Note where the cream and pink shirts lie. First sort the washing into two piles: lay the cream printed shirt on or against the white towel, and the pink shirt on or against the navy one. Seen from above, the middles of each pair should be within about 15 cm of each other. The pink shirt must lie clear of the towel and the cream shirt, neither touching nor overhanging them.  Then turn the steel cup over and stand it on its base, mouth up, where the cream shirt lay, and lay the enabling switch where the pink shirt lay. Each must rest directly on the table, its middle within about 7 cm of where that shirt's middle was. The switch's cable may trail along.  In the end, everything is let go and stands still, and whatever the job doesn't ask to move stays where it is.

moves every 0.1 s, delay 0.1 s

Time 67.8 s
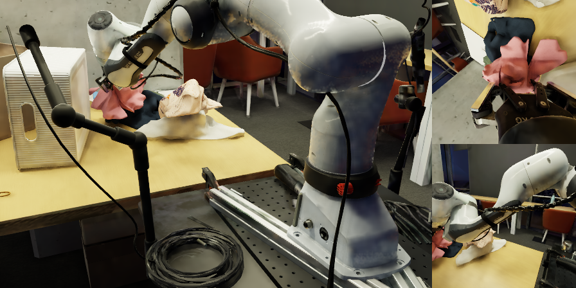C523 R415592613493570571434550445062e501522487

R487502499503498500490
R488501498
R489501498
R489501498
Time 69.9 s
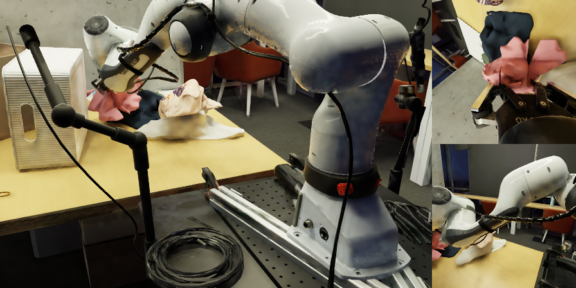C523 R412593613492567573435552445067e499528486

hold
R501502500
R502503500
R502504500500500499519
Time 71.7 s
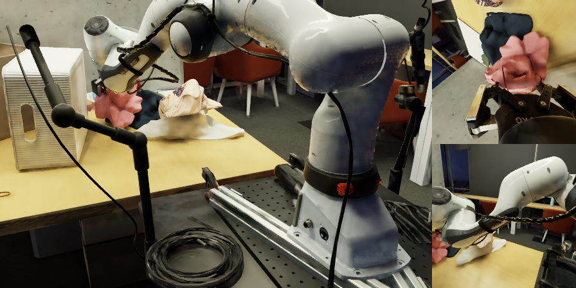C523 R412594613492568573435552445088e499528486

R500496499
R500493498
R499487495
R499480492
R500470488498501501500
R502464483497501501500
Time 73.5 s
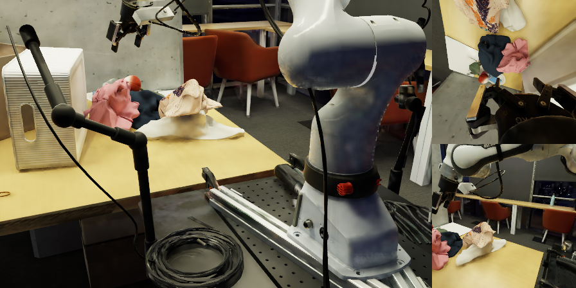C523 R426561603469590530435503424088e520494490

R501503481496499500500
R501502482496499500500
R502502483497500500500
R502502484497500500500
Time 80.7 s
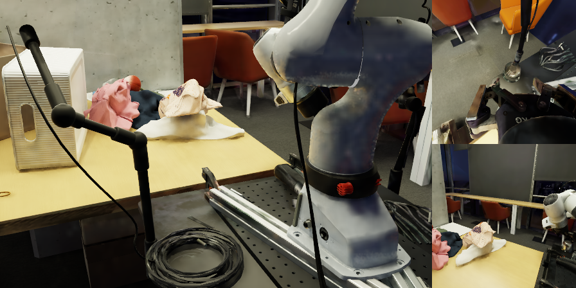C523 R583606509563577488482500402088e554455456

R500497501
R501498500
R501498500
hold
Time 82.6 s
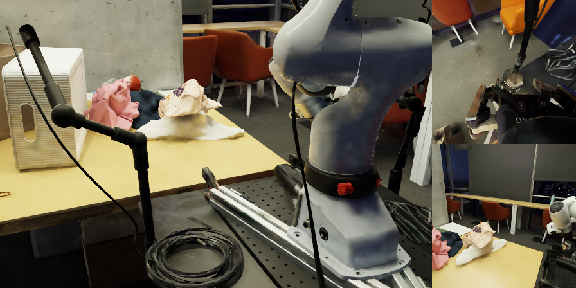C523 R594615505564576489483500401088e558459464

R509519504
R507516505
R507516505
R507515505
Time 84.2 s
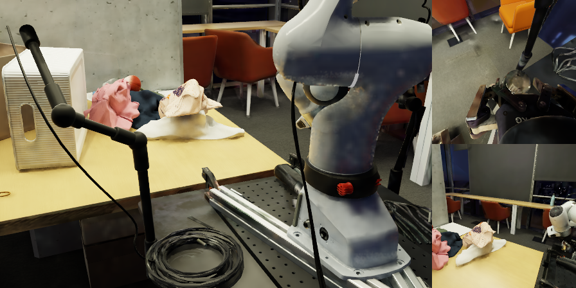C523 R598622506563577488482500402088e560463471

R499497500
R499497500
R499497499
R500497499
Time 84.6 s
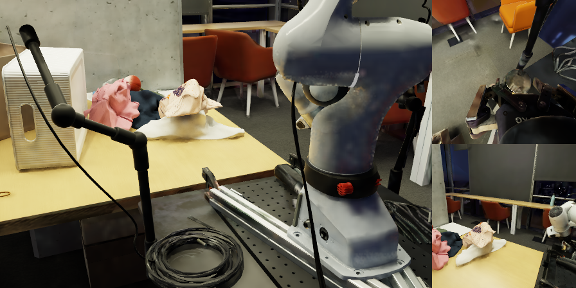C523 R597622506563577489482500402088e560463472

R500497499
R500497499
R500497499
R500497499
R500498499
R500498498
R500498498
R500499498
R500499498
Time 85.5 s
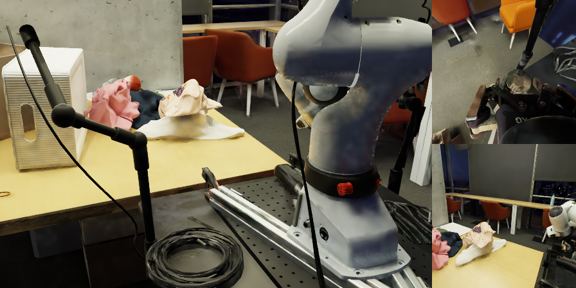C523 R597622506563577489482500402088e560463471

hold
hold
hold
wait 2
R500500500499499499460
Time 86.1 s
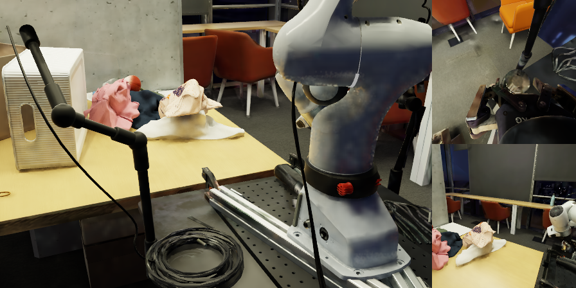C523 R597622506563577489482500402088e560463471

R500500500499499499460
R501500500499500499460
R501500500499500499460
R502501500499500500460
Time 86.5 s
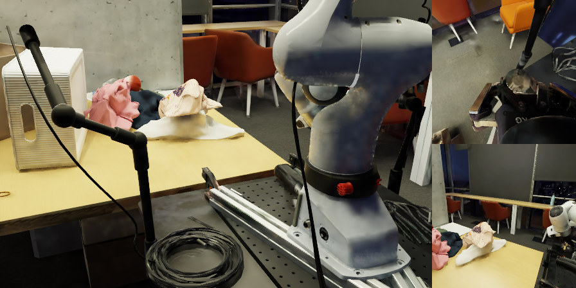C523 R597621506563577489483500401070e560463471

R501501500499500500460
R501501500499500500460
hold
hold
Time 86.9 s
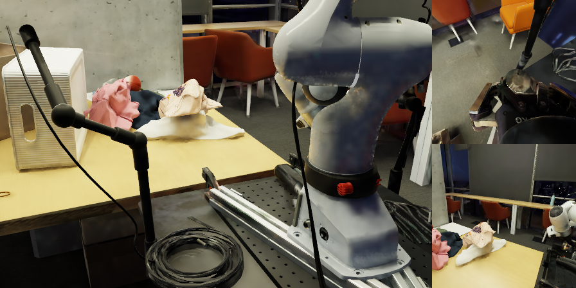C523 R597621506564576489483500401070e560463471

hold
hold
hold
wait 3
R500496501
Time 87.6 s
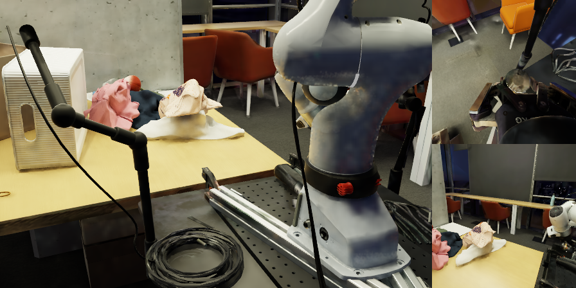C523 R597621506564576489483500401070e560463471

R500491502
R500481503
R499471504
R495458509
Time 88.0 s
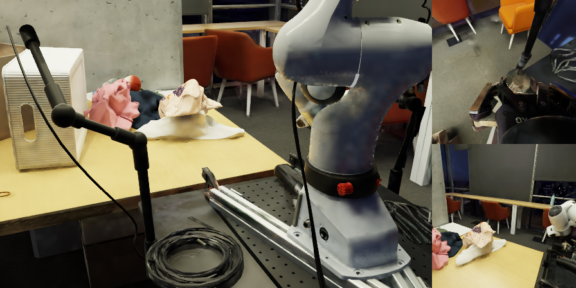C523 R598620506563576487482498402070e560462470

R491449512
R479445519502498501490
R469444525502498502490
R451451525501495509490
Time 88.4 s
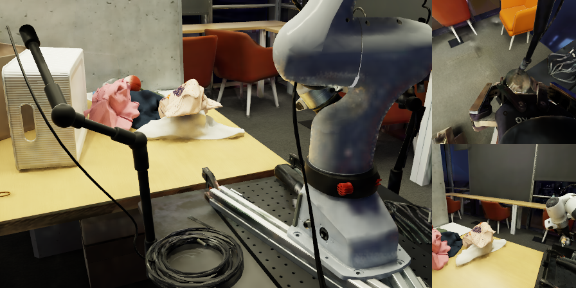C523 R594607513562577487482498402070e557457460

R438458524501493516490
R428471516500490524490
R423480510500488530490
R420488504500487535490
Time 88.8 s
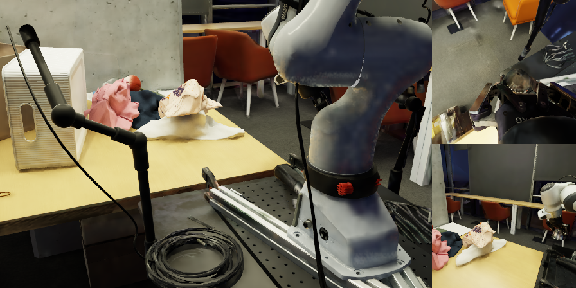C523 R577599519548587489488494401070e554453450

R419492499501486536490
R420493498501486536490
R420493498502486536490
R421494499502486536490
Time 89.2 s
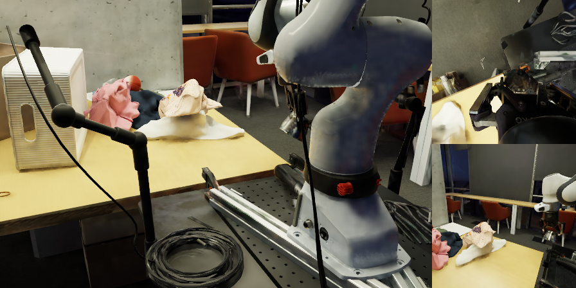C523 R548598520508599490505489401070e553451444

R422494500502487536490
R425497502501487535490
R426499504500487535490
R430509510497487535490
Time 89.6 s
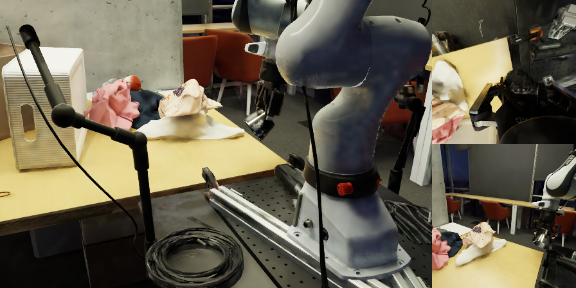C523 R527597519475596489519494402070e551451444

R434520516495487535490
R444534523493487533490
R452546527491487531490
R463554528491489527490e499560600
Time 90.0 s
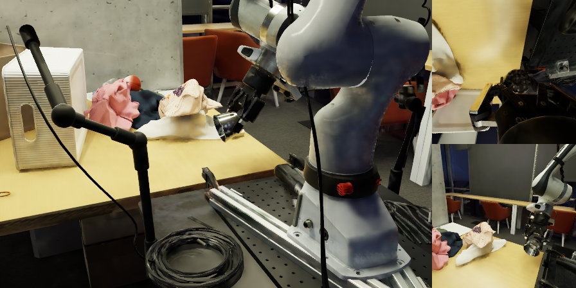C523 R506599521444581480533499405070e548456457

R469558528491491524490e507568595
R479549522493494517490
R485539516495496512490
R490525511497498507490
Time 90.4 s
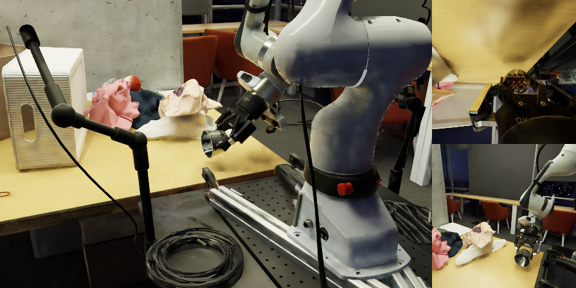C523 R498615526431566469541500409070e547470480

R492514507498499504490
R494506505
R496502503e513505506
R498500502e513503504
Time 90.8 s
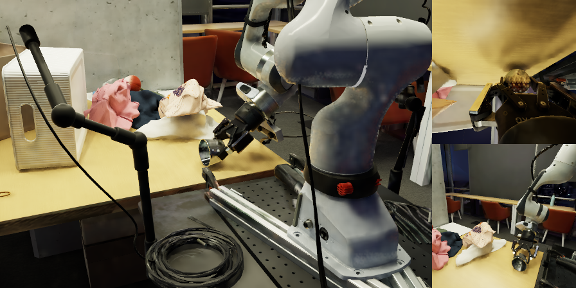C523 R496621528429563467542500409070e548477487

hold
R504502501
R504503499
R503503499
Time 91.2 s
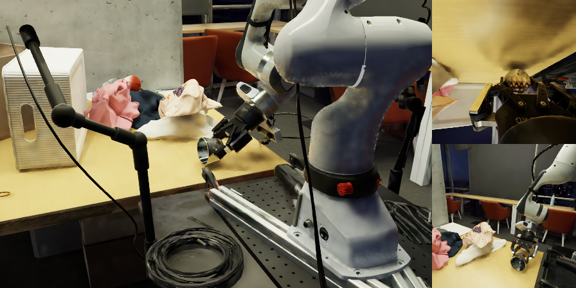C523 R495620529427561468541501409070e550478488

R503503498
R503502499
R502501500
hold
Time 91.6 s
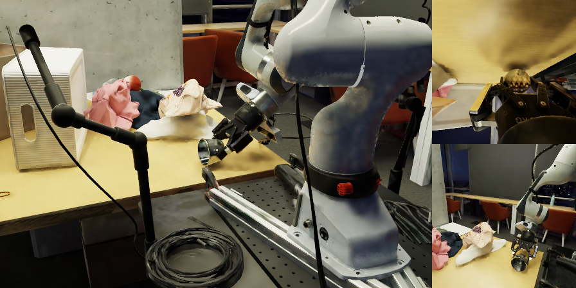C523 R496620528428561467542501409070e550478488

hold
hold
hold
hold
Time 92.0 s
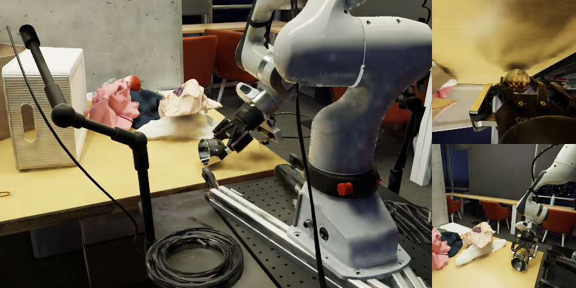C523 R496620529429562467542500409070e551478488

R500500499500500500518
R500500499500500500518
R500500499500500500518
R500500499500500500512
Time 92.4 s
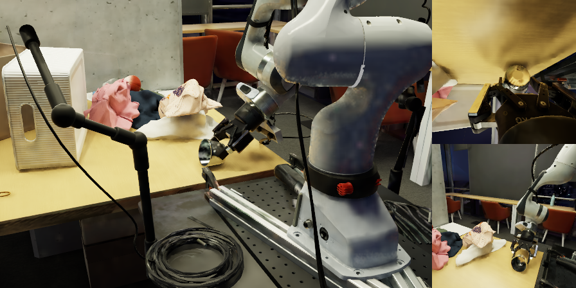C523 R496620529429562467542500409085e551478488

hold
hold
hold
hold
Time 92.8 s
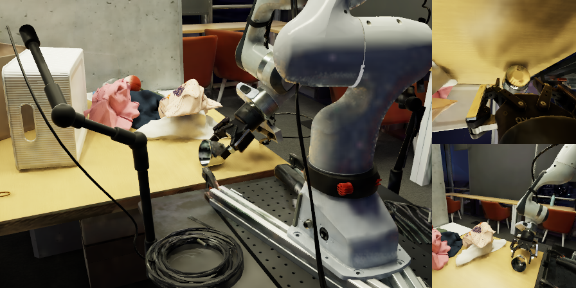C523 R496620529429562467542500409088e550478488

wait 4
R500501499502500496500
R500501500504500492500
R500501499508500484500
R500498497510500479500
R500494495511499475500
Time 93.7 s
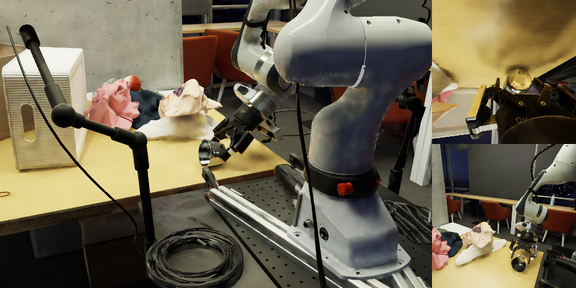C523 R496624530436571471541500409088e547476486

R501490494512499474500
R503490494512499474500e477471464
R506491494513500474500e477475465
R508492495513500474500
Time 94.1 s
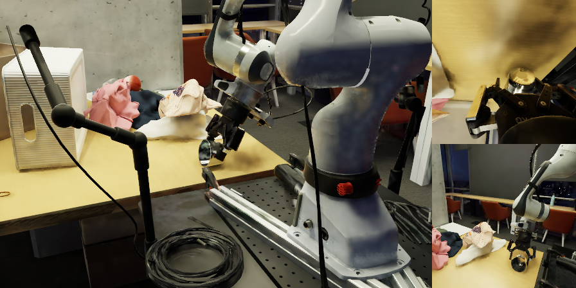C523 R495623530458588480543500410088e539471479

R509493495512501475500
R509493496512501475500
R509493497512501475500
R508493498513501475500
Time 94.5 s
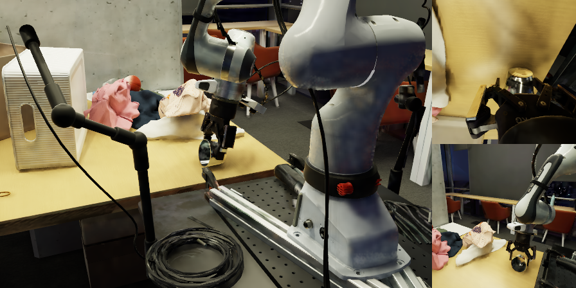C523 R496624530483598490543499410088e530468471

R507493498513501475500
R506493498514502475500
R506494500514502476500
R506496502514502476500
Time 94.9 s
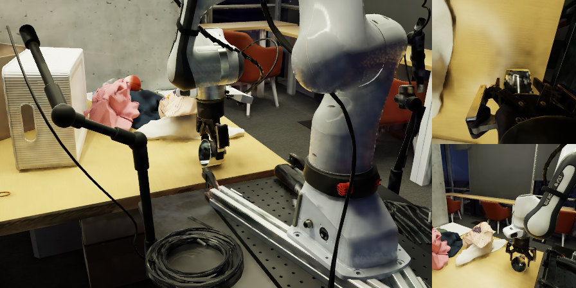C523 R496622529509600503544499410088e517468462

R507499504513501475500
R509500505513501474500
R508500508513501473500
R506499511513502476500
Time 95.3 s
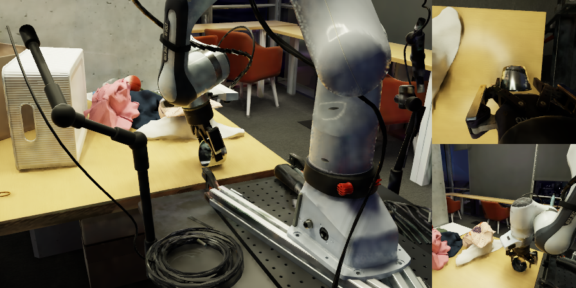C523 R497622526532594514544499410088e504471450

R504498513512501479500
R504497514509501485500e475521484
R505496514506501491500e486513493
R505494513503502495500
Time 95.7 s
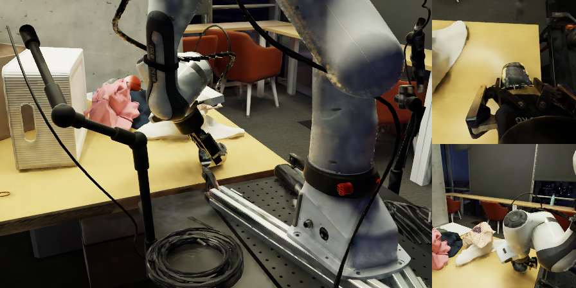C523 R497624527546586522544500410088e495477443

R505492511502502497500
R503492509501502498500
R502493507
R501494506
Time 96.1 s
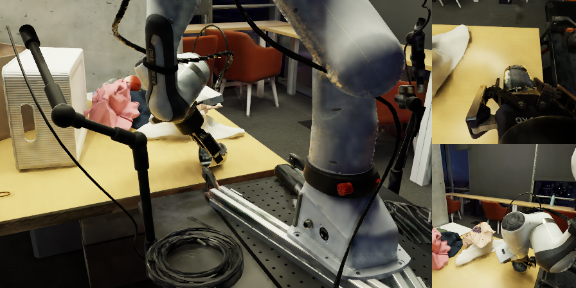C523 R498622529548585522543500410088e494478443

R501497503
hold
hold
hold
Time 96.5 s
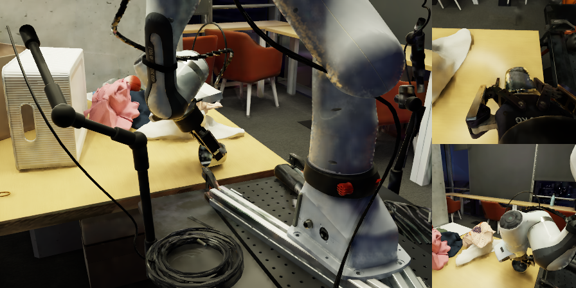C523 R498622530548585522542500409088e494478443

hold
R500500499500500500460
R500500499500500500460
R500500499500500500460
R500500499500500500460
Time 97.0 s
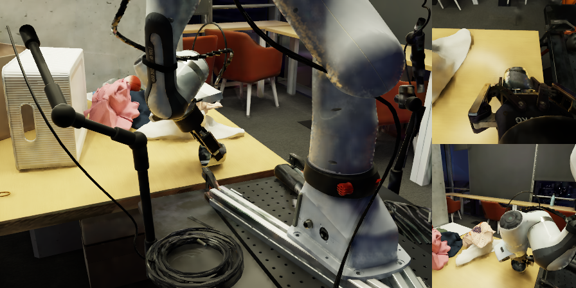C523 R498622530548585522542500409076e494478443

R500500499500500500460
R500500499500500500460
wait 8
R500496499498500504490
R499492499496500508490
R499485499493500516490
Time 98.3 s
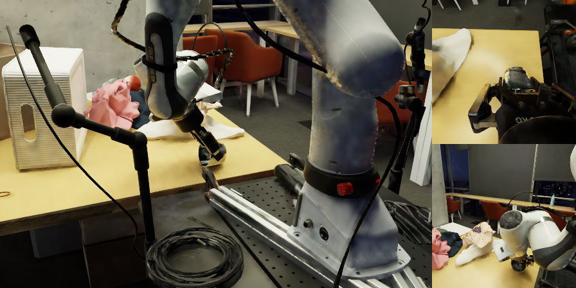C523 R498621530548585522542500409076e495477444

R498479499489500523490
R497479497486500528490
R495480495485500531490
R493483495486499532490
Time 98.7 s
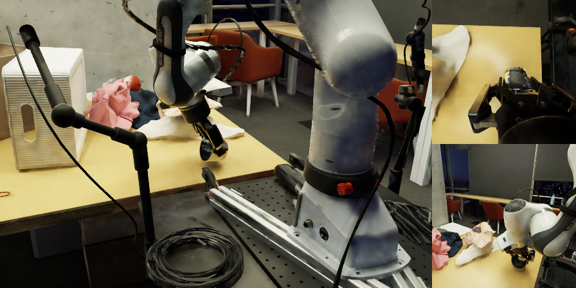C523 R499619531535592515541498409076e504471450

R492487495488499532490
R493489495489499531490
R494491497490499530490
R495492499491498529490
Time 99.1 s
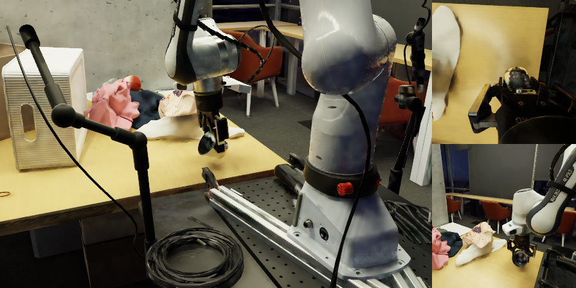C523 R498617529504600498541496409076e521464460

R496492501491498529490
R497492501491499528490
R496491502490499528490
R494491505491499528490
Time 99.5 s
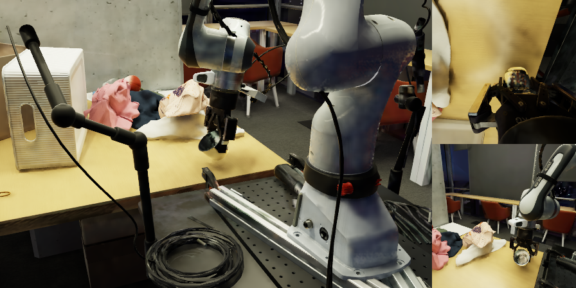C523 R499617527481597488541497409076e530463465

R493491506491499529490
R493496508491500529490
R493502509491500529490
R493510510494500524490
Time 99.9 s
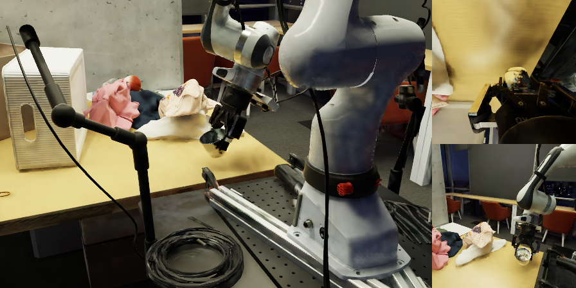C523 R498614526454585475542496409076e538465471

R493515511496500519490e518524535
R492517511498500514490e516523531
R491515510499501512490
R491512510499501511490
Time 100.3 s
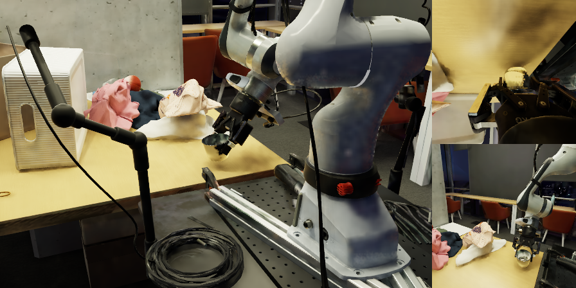C523 R498618526443576470543496410076e542470478

R493508510501501509490
R494507511501501509490
R494507511501502509490
R494506510501502509490
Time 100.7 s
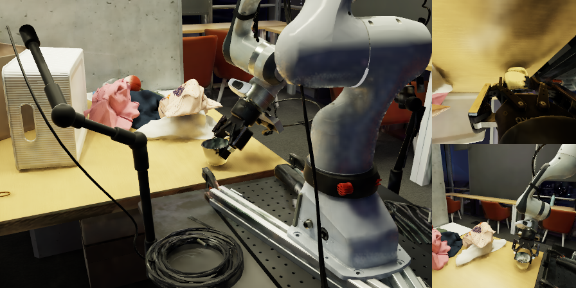C523 R498620526440573468543496410076e544473482

R495505510501502508490e515511513
R496504510502502506490e514509510
R496502510502501505490
R499502510503501504490
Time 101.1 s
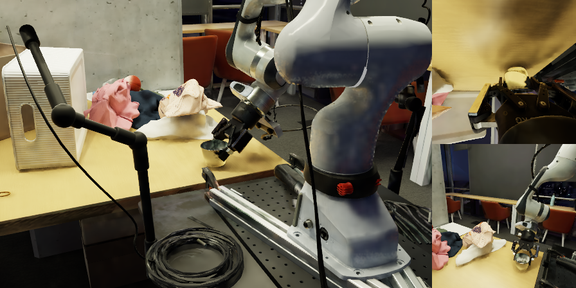C523 R497621526436570468542496409076e546475484

R499502509503500503490
R499502508503500503490
R500502506503500502490
R500502505
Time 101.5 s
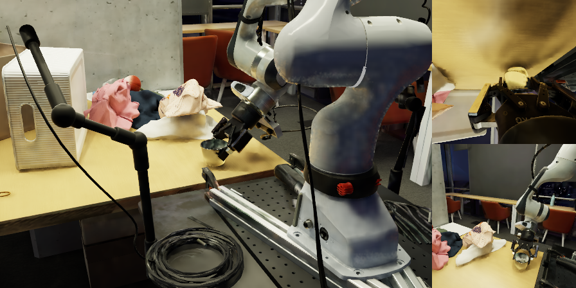C523 R497621528435569468543499410076e547475485

R500502503
R499501502
R498501501
hold
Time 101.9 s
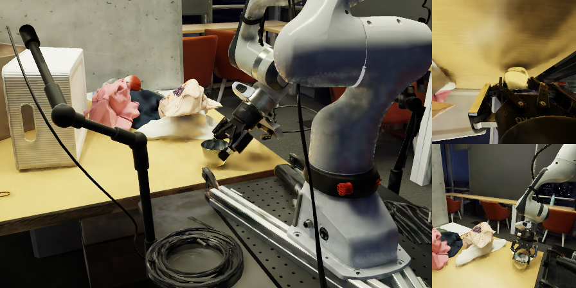C523 R497622529435569469543500410076e548476486

hold
hold
hold
R501500499500500500514
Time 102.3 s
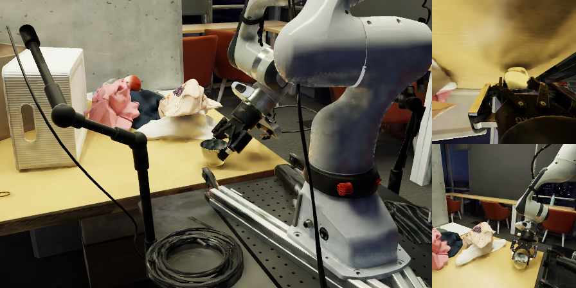C523 R496622529434569470542500409076e548476486

R501500499500500500513
R501500499499500500513
R501500499499500500507
hold
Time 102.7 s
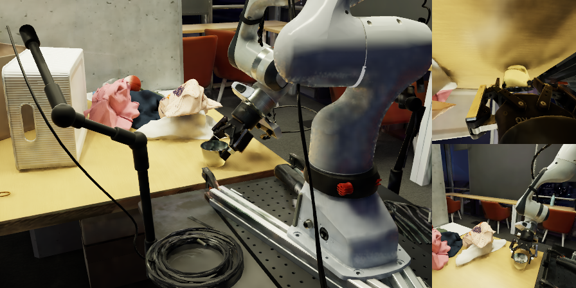C523 R496622529434569470542501409088e548476486

hold
hold
hold
hold
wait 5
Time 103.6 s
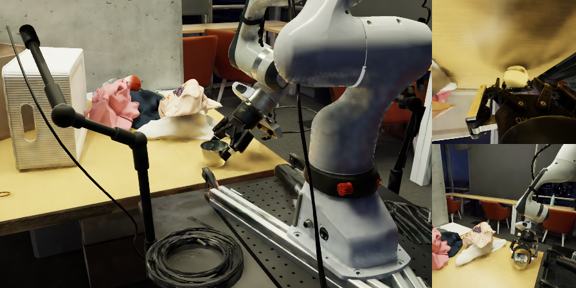C523 R497622529434569470542500409088e548476486

hold
hold
R502495501
R504492502
R508484504
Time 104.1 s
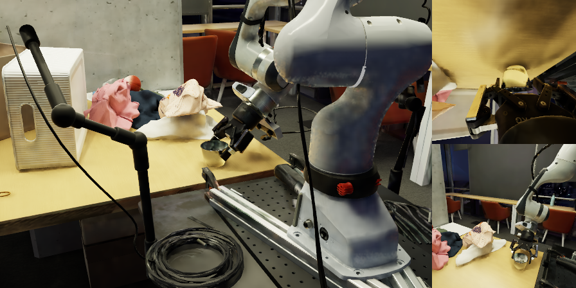C523 R497622529434568469542500409088e548476485

R512476506
R516467507
R520460508
R523452504499504495500e514468466
